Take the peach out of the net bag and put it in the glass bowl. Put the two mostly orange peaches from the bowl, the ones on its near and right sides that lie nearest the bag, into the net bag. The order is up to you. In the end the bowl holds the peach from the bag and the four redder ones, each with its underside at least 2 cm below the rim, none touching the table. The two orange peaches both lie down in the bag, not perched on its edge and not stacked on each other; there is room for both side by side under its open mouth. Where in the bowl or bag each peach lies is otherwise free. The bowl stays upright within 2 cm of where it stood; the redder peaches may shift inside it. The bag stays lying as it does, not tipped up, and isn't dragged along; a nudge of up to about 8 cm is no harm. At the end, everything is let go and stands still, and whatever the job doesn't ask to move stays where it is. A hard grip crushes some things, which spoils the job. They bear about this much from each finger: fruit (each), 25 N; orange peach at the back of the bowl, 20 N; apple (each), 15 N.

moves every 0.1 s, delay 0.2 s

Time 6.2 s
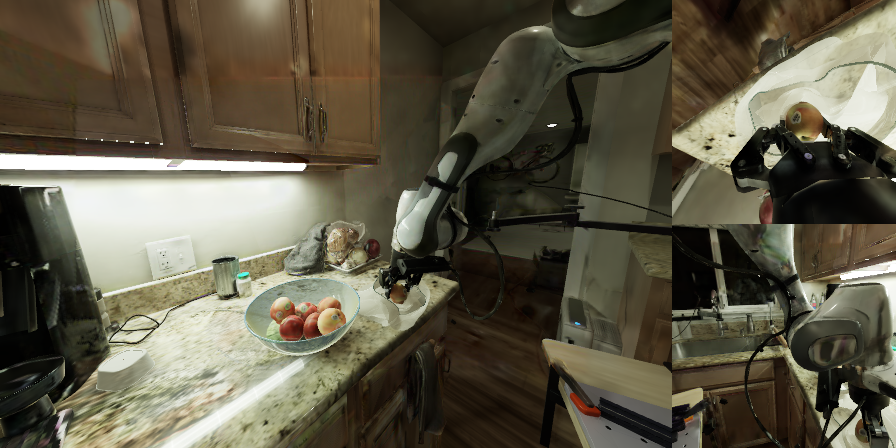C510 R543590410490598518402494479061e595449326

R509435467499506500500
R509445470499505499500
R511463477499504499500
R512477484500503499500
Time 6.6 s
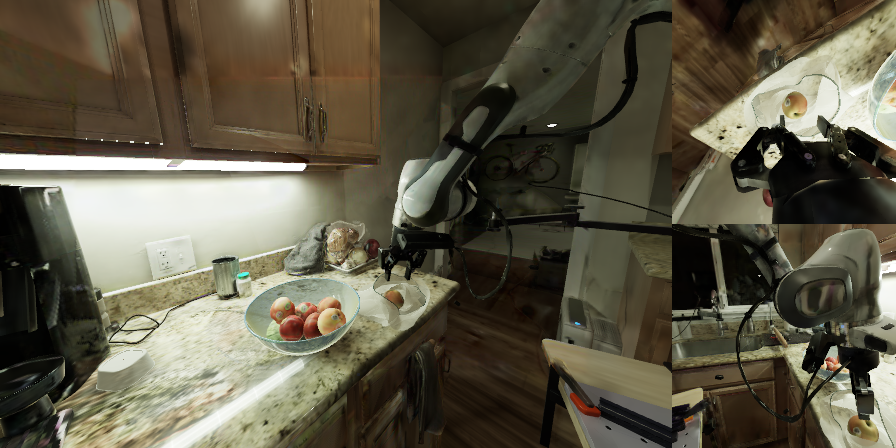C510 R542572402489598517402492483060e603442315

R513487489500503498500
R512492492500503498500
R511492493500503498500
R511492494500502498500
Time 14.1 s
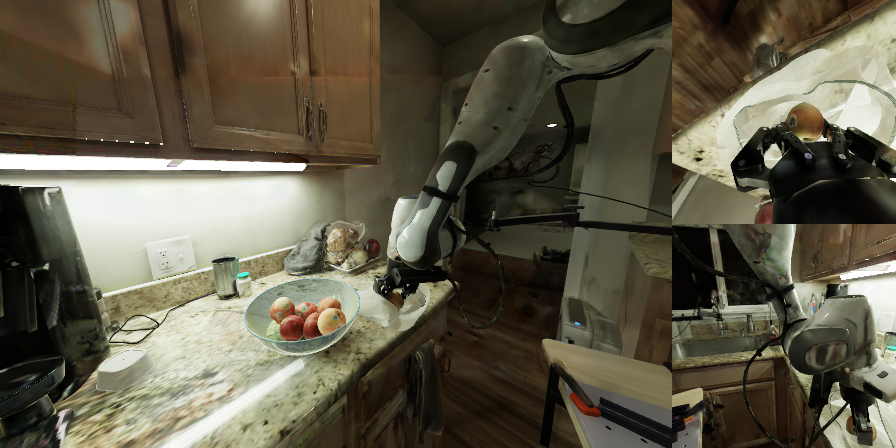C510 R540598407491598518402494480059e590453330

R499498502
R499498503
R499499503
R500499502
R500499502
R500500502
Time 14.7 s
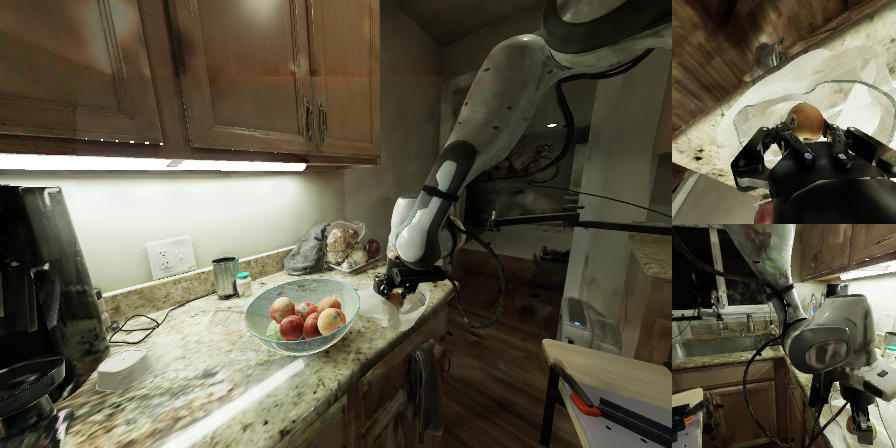C510 R539598407491598519402495480059e590453330

hold
R501493497
R502486492
R504473484
R507463476
R508452468498502499500
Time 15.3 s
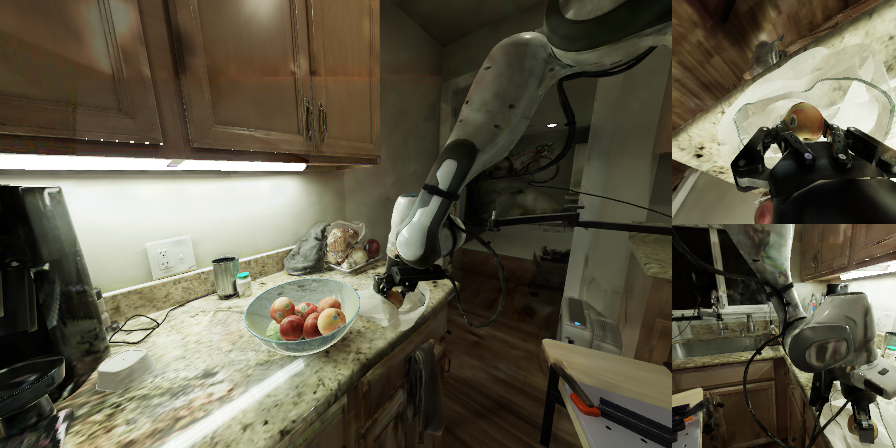C510 R539596407490597520402494480059e591451328

R509444463497503500500
R506441463496504500500
R505441464497504500500
R503448469497504500500
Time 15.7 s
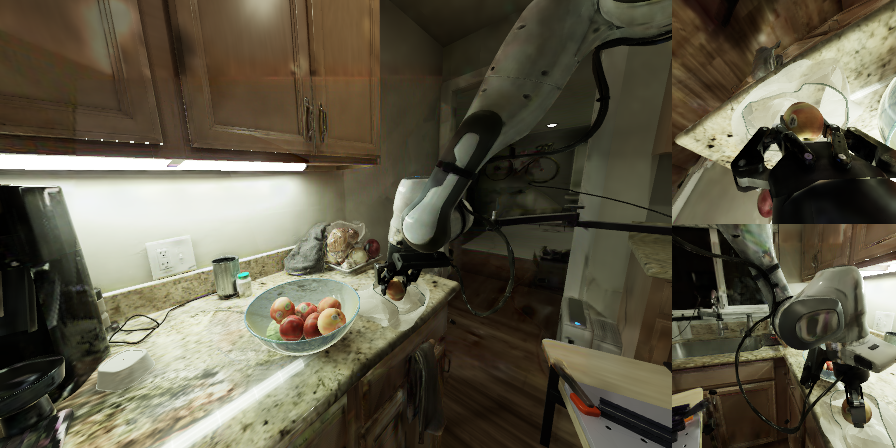C510 R539582401489597520402493482059e598445318

R502456474497503499500
R503472481498502499500
R504486488
R505496492
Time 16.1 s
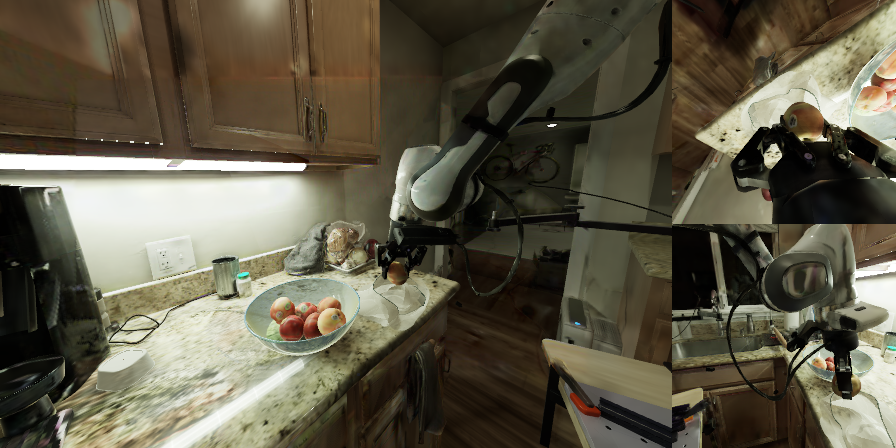C510 R538567394489598518402491485059e607440308

R505501494
R504502495
R503501497
R502500497
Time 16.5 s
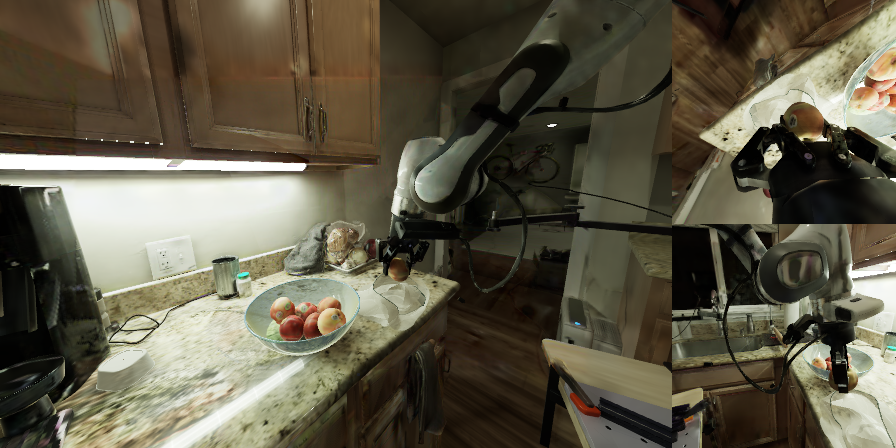C510 R538566392489598518401492485059e610439306

R501499498
R500498499
hold
hold
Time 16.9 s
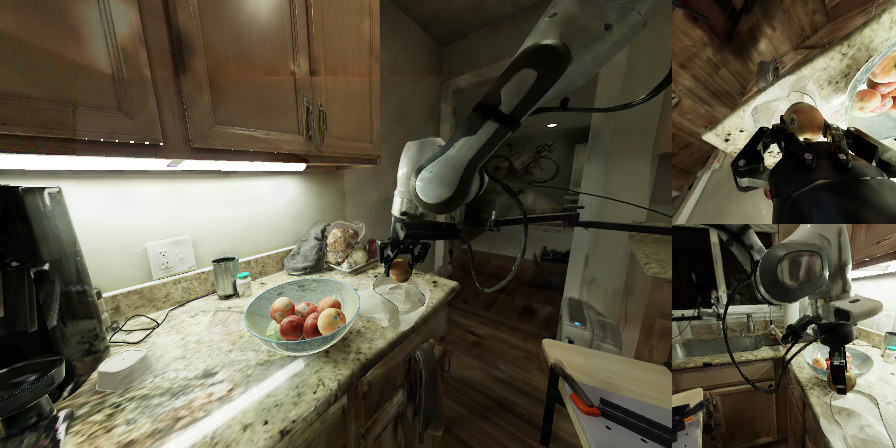C510 R539567392490598518401493486059e610439306

hold
hold
hold
hold
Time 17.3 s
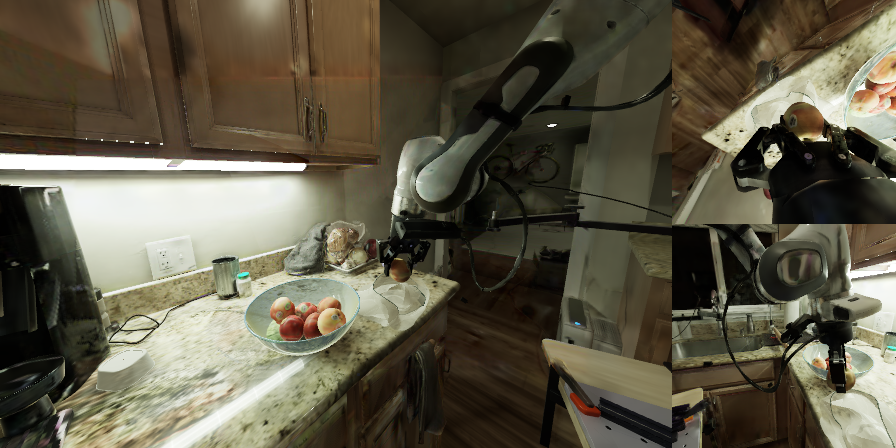C510 R539566391490598518401493486059e610439305

hold
hold
hold
hold
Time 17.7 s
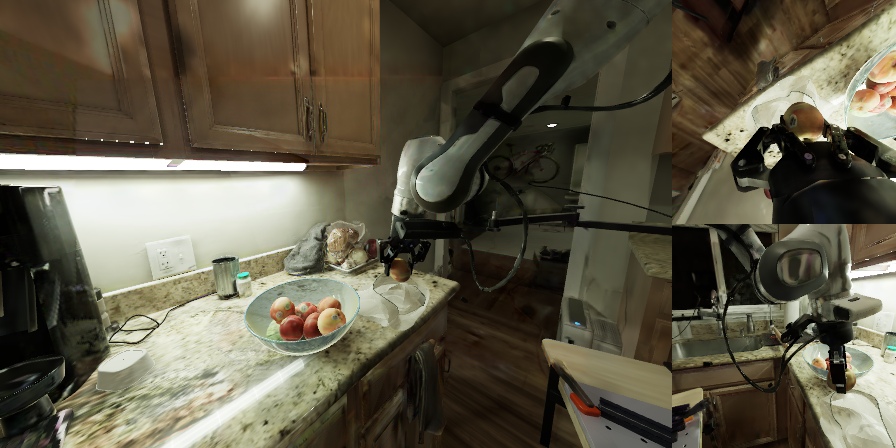C510 R539566392490598518401493486059e610439305

R488496495499502500500
R477492489498504501500
R459487481498506502500
R445484474497508502500
R433485468496509503500
R426489465496511503500
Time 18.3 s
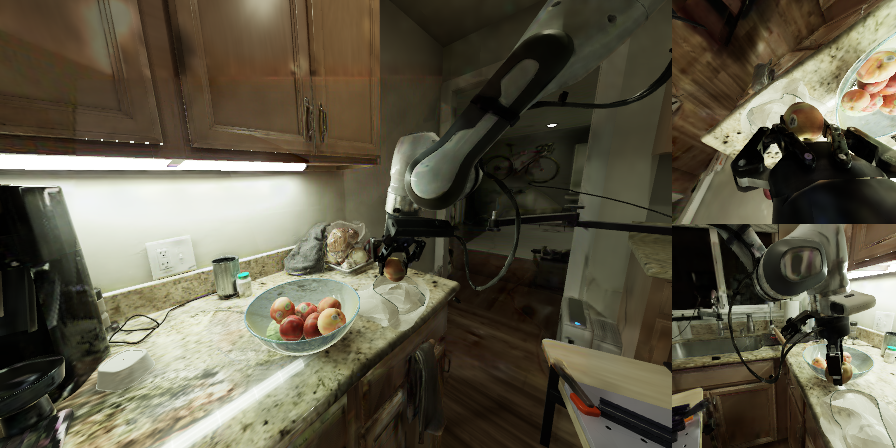C510 R531563387490598517401491491059e609439304

R422496465495511503500
R420503466495512503500
R419508467494512503500
R418511468494512502500
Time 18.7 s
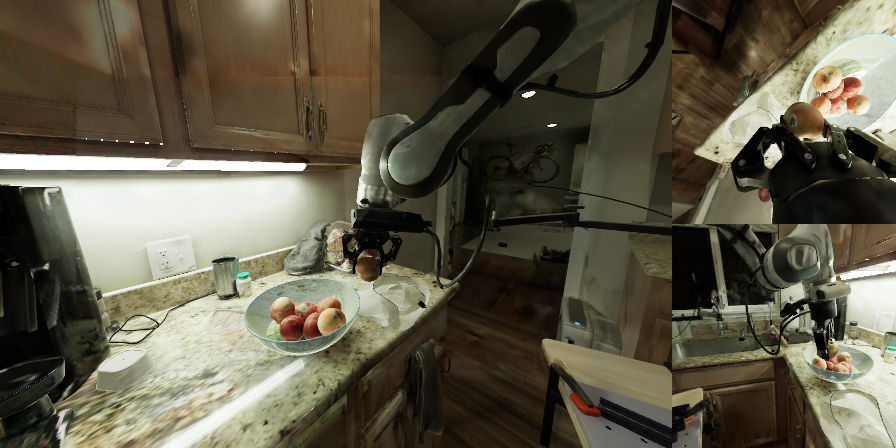C510 R510558375488598515401487501059e604440304

R417516469494512502500
R416521470495512502500
R432540479496510502500
R448558488496507501500
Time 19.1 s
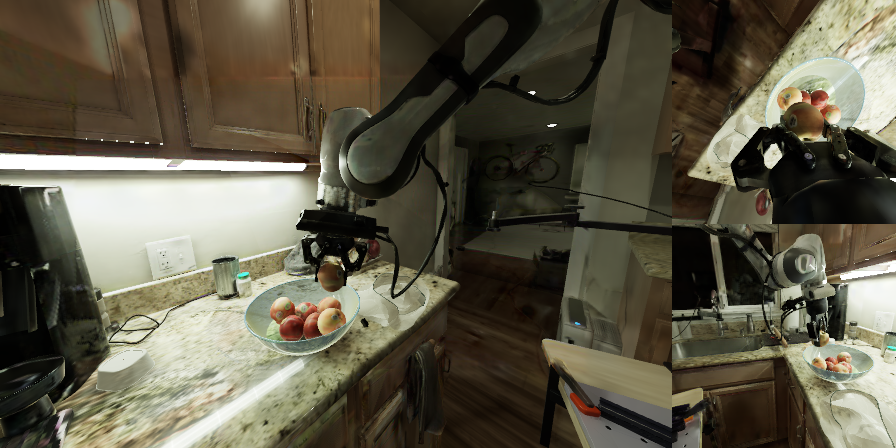C510 R488558363486598512402484514059e593444308

R466568498497504500500
R476571505
R481562506
R485552506
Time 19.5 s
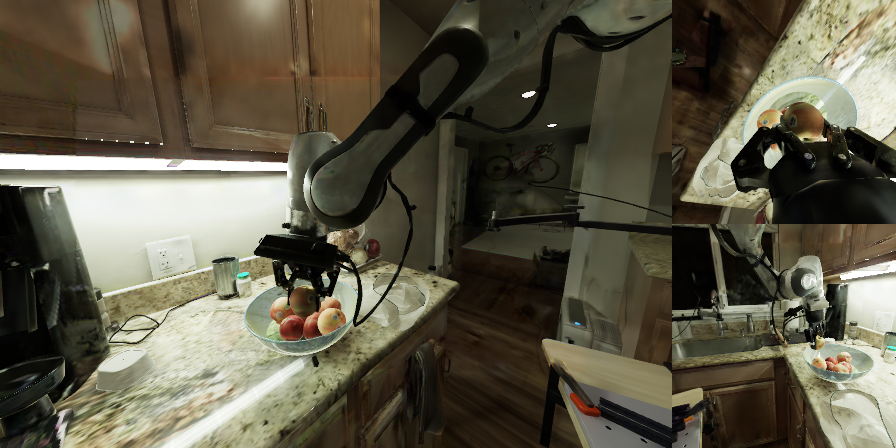C510 R478573359487599509403486519059e582450313

R487538505
R489528504
R490519503
R491513503
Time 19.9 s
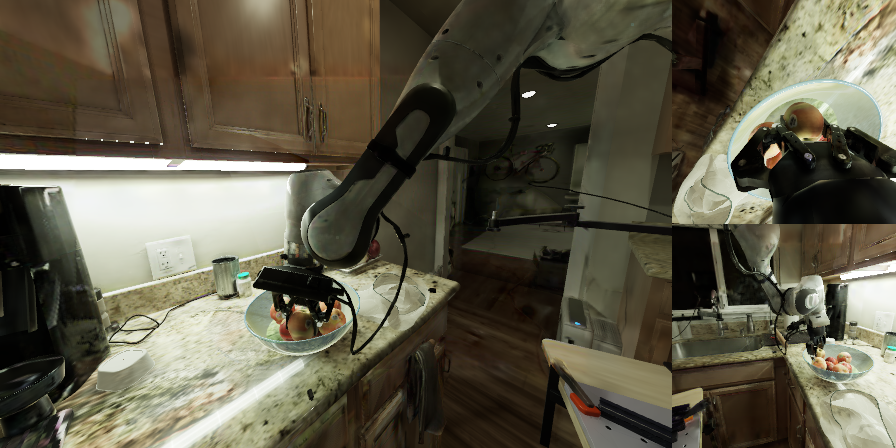C510 R476585360487599508403486520059e575455317

R492510502502501502510
R493509502502501502510
R494509502502500501507
R495510501
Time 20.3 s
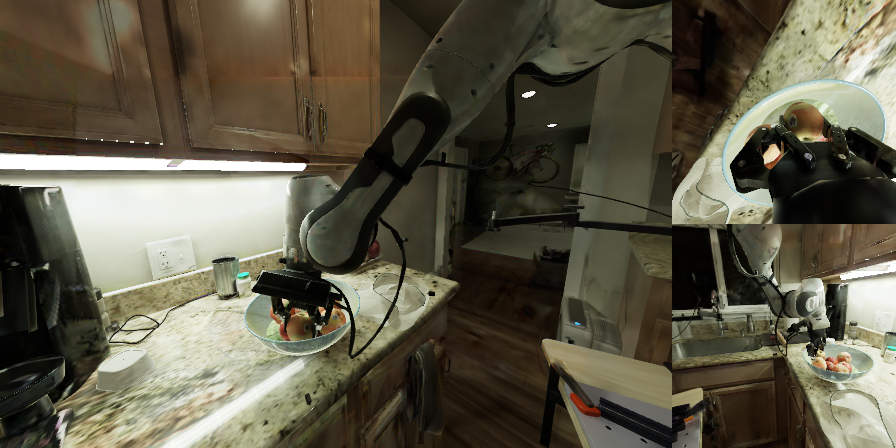C510 R475585360487599508403485520070e574456317

R496510501
R497509501
R499507501
R500503500
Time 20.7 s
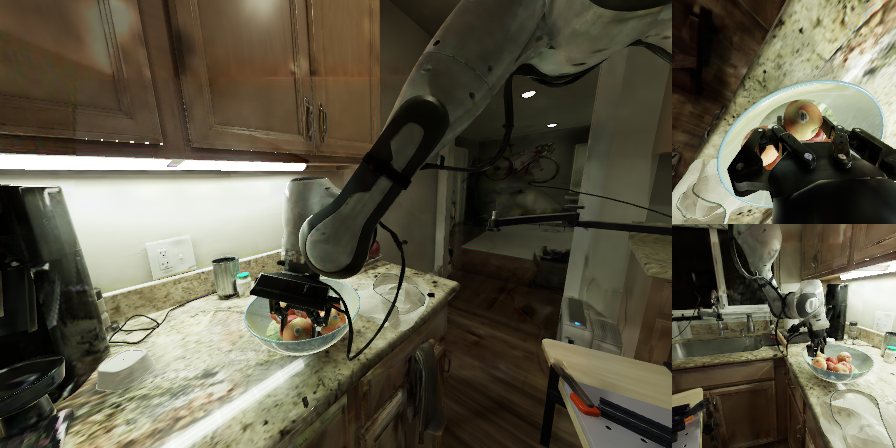C510 R474587360486599510403484520069e573457317

hold
hold
hold
hold
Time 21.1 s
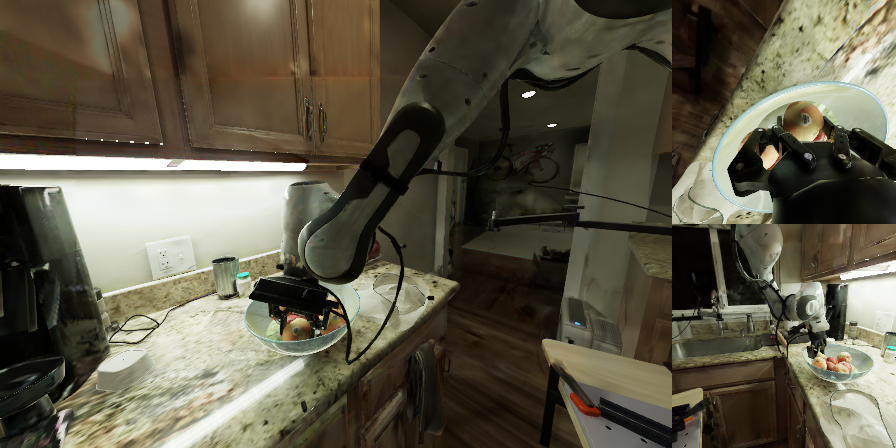C510 R473588361486598510403484520069e572458317

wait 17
R502490499
R503479499
R504463498500497500500
R505451497500493500500
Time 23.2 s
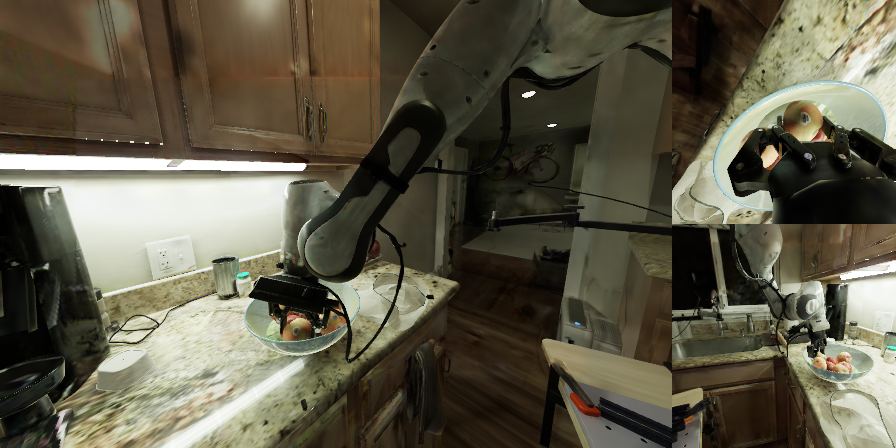C510 R474586361486599510403485520069e573456316

R506452496501481499514
R506457494501471498514
R512468495502464498511
R517477496501461498500
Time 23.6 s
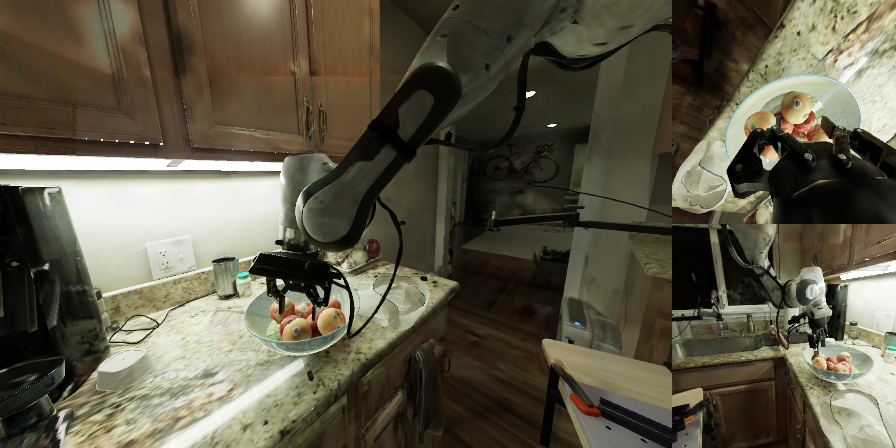C510 R474572362487598511401486507081e579452314

R523487498501459498500
R528492499501459498500
R530496500502459498500
R531498500502458498500
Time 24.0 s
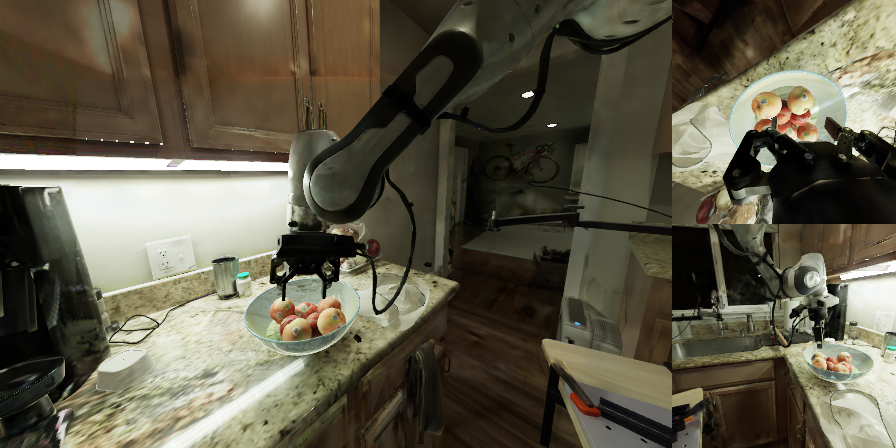C510 R480566363487599510406490468083e586448313

R530499500502458498500
R529500501502458499500
R527500501502466500500
R525500502501475501500
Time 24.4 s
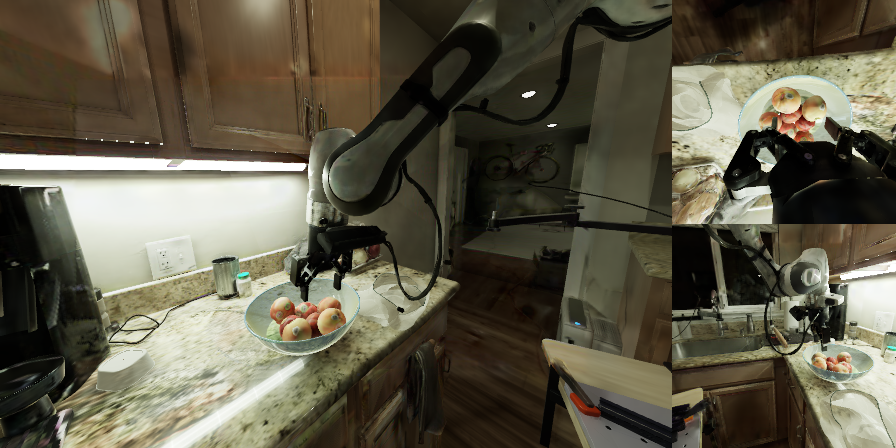C510 R490566365488599507426496433083e591445312

R515499499500484502500
R505498497500491503500
R498498496500495504500
R494498496499497504500
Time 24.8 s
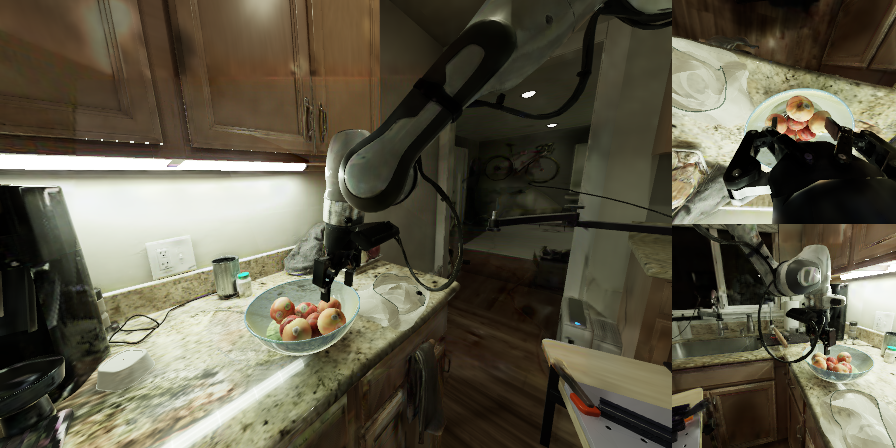C510 R498566366490599506440499420083e594444310

R493499497499497504500
R493499498499498504500
R494499500500498504500
R496499500500499503500
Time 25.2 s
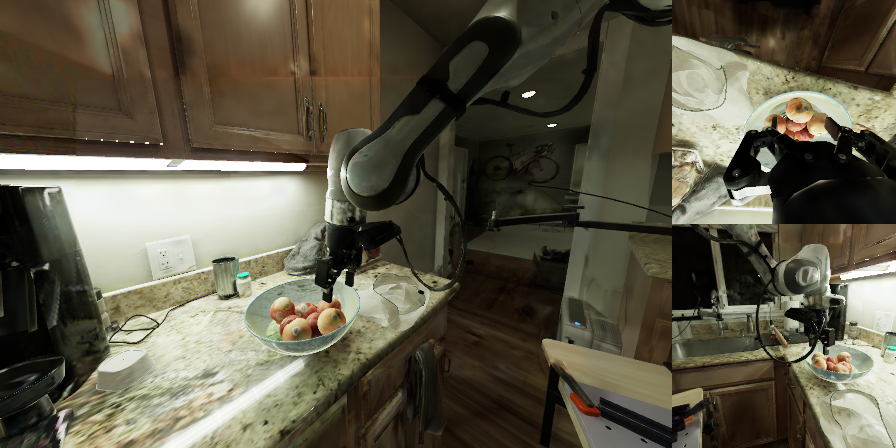C510 R497566365488599505442498418083e595443310

hold
hold
hold
hold
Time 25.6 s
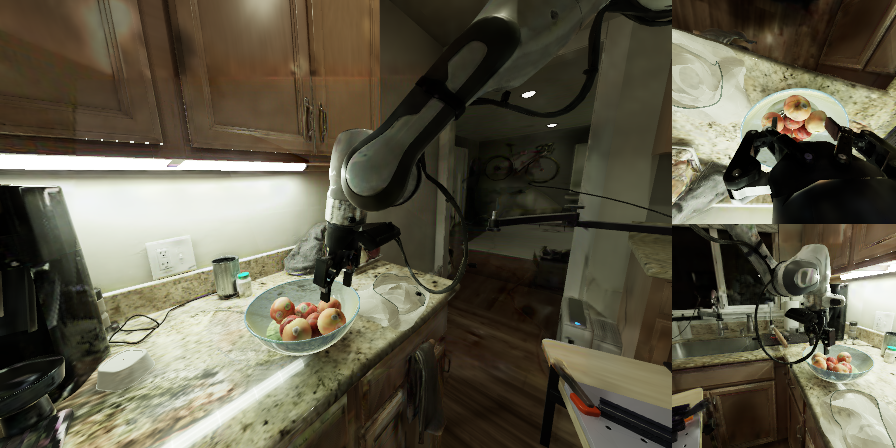C510 R496566365486599505443496418083e595443310

hold
R497511500500501499500
R493521500499501498500
R490536500498502496500
R486549502498503495500
R484554504499503496500
R483554507500502497500
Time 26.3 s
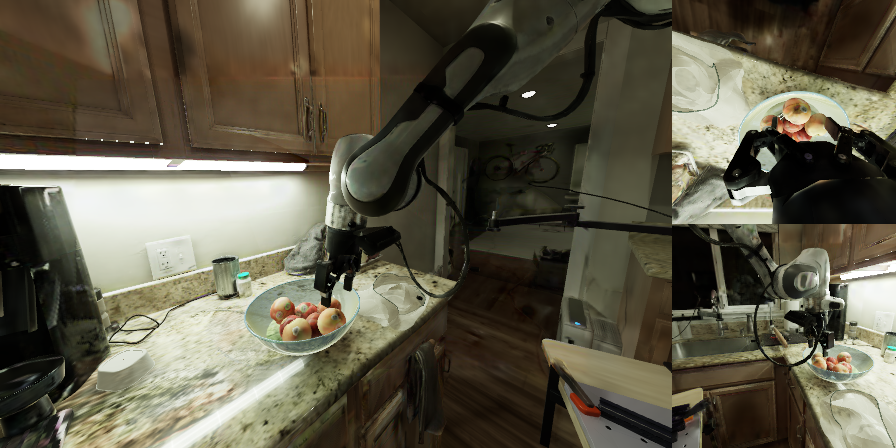C510 R497571364488599503443496418083e592445312

R485545508
R487536509
R489523509
R490514508
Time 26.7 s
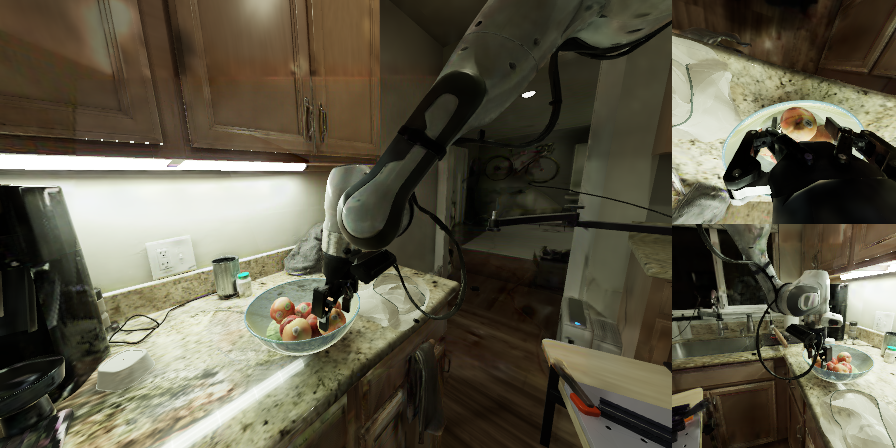C510 R495584364489599502442495419083e586449318

R491508508502502498481
R493506507502502498481
R494506507502502498484
R494507506502501498494
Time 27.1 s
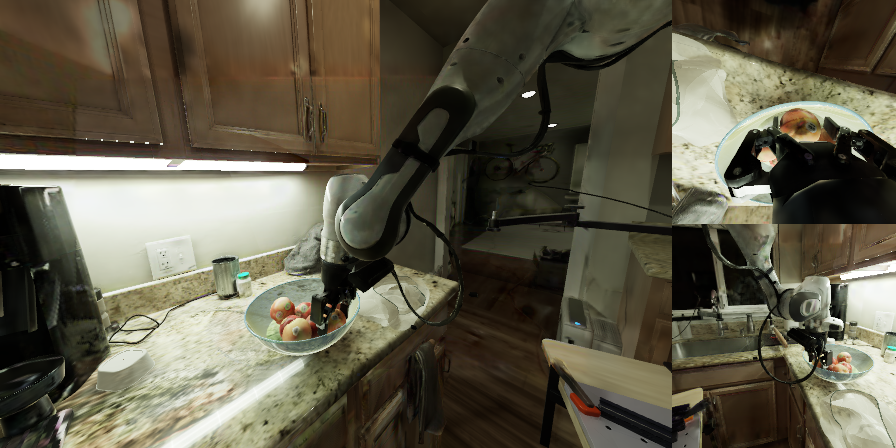C510 R494586364488599502442495419071e584451319

R495507505
R496506504
R497505504
R498504504
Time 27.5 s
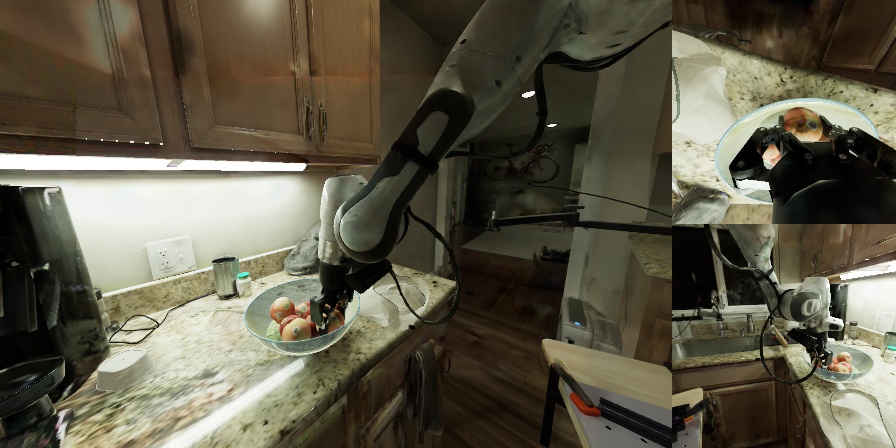C510 R493587365490599504441497419064e583451319

R498503503
R498503503
R499502502
R500494502
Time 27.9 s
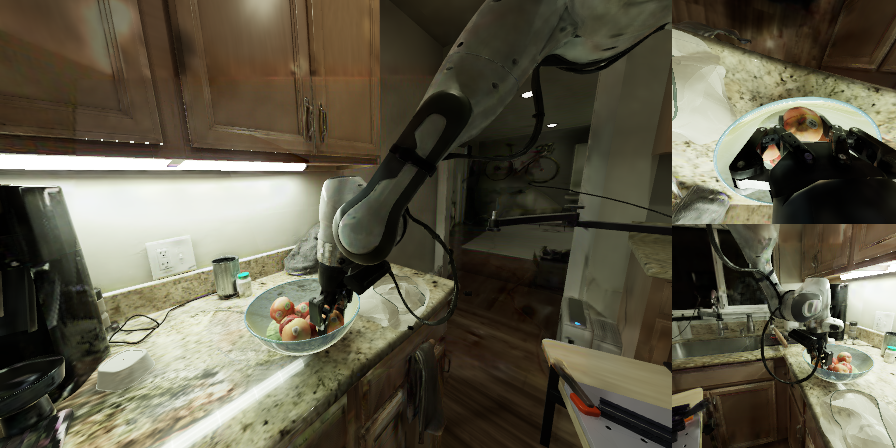C510 R492587365490599504441497419064e583452320

R500487502
R502473502
R504460503500502500500
R508447505500504501500
R513439506501507501500
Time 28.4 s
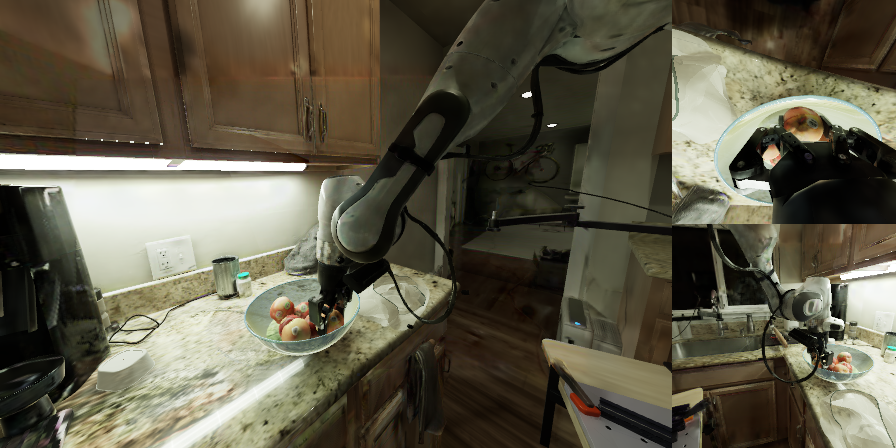C510 R492585366491599504441498419064e584451319

R518442505500509501500
R521448503499509501500
R519465499499506500500
R516479495498504500500
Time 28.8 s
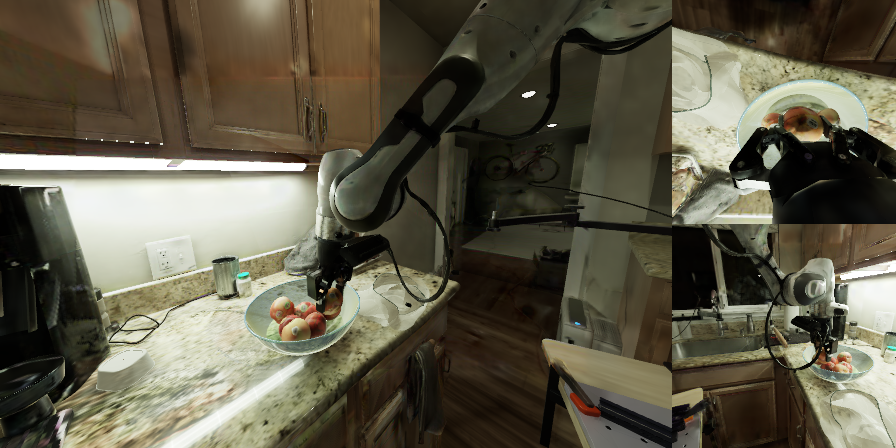C510 R493570370489599507436499423064e589447315

R514489492498502500500
R512494491
R512494491
R511493492
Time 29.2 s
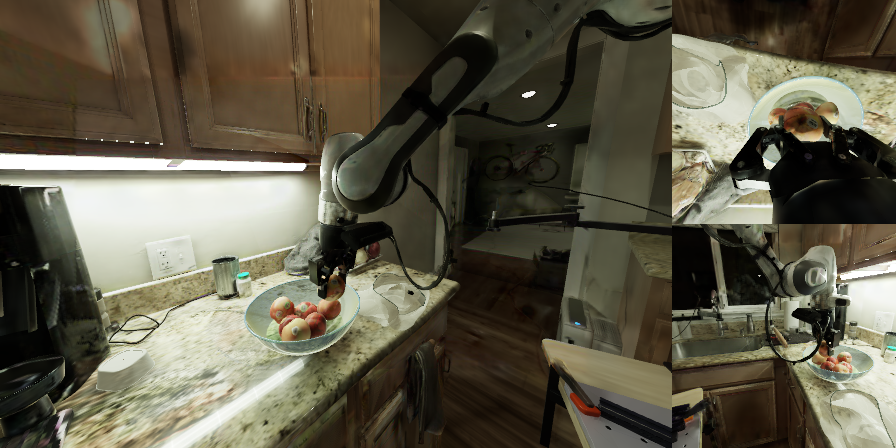C510 R494567371490599508434499425064e592445313

R510493493
R508493494
R505495496
R502498497
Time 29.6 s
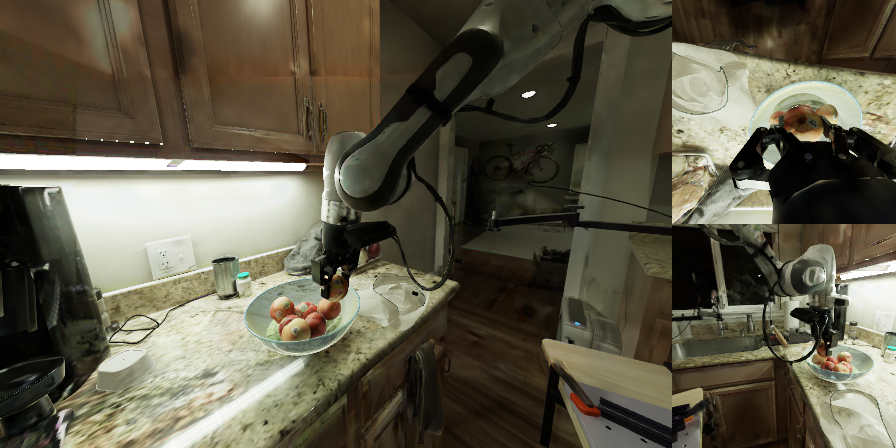C510 R496566369490599506432498426064e593444312

hold
R498502500
R497502501
R497502502
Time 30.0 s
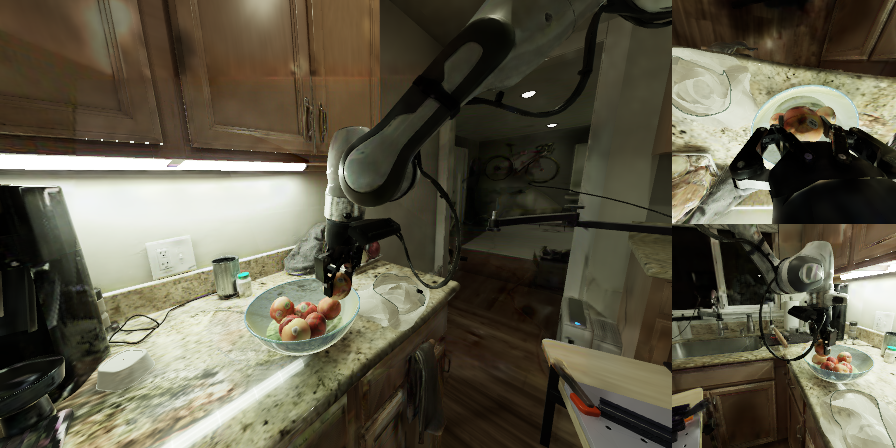C510 R498565368490599506433497426064e595444310

R497502502
R497502502
R497502502
R497502501
R497502501
R497501502
R497501502
R497500502
